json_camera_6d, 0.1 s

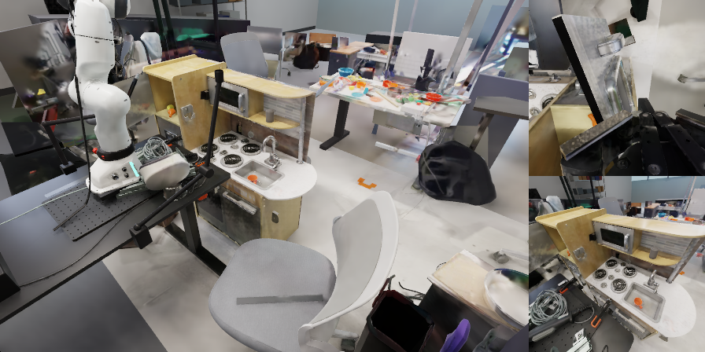R -775 -521 1495, 9 80 60, -76 -33 56, 0. Camera 903, 1 -80 -60
{"arm": {"position": [-0.775, -0.521, 1.495], "rotation": [-0.640, 0.505, -0.578, -0.763, -0.330, 0.556], "gripper": 0.000}}

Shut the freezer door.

{"arm": {"position": [-0.770, -0.515, 1.507], "rotation": [-0.633, 0.520, -0.574, -0.765, -0.301, 0.570], "gripper": 0.000}}
